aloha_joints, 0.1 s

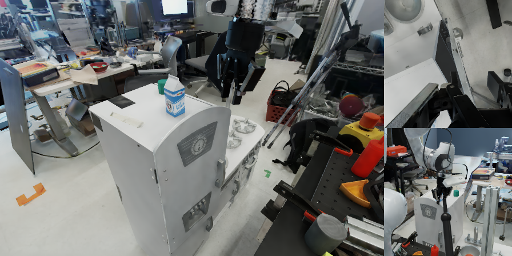R joints 11 13 -3 -129 14 143 -74, 542 91 58, 1 13 -99, -95 32 3, 43. Camera 303 462 267, 58 -57 -58, -70 -71 0
[0.187, 0.232, -0.057, -2.251, 0.242, 2.504, -1.299, 0.49]

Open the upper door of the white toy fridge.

[0.171, 0.288, -0.031, -2.210, 0.266, 2.523, -1.449, 0.49]
